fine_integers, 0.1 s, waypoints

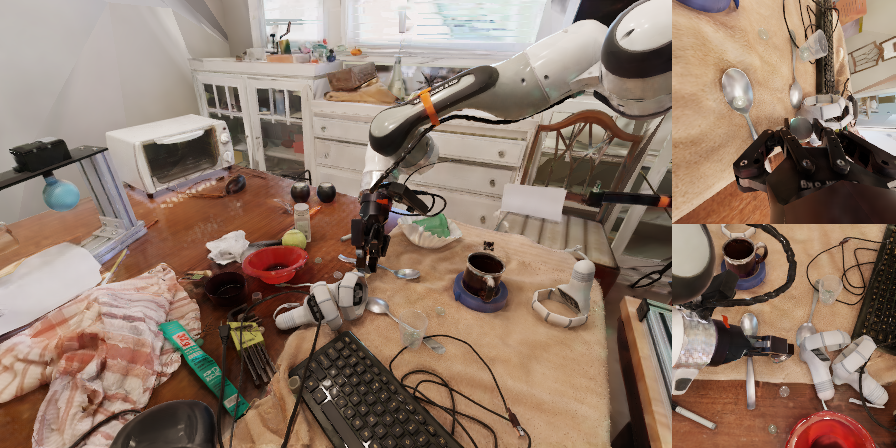R 627 11 51, -22 70 -67, 24 71 66, 42. Camera 381 537 512, 45 -73 -52, -85 -52 -1
62664,1052,5052,-2052,-26216,-10762,4213

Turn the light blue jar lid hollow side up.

63448,875,5714,5679,-27494,-12518,134
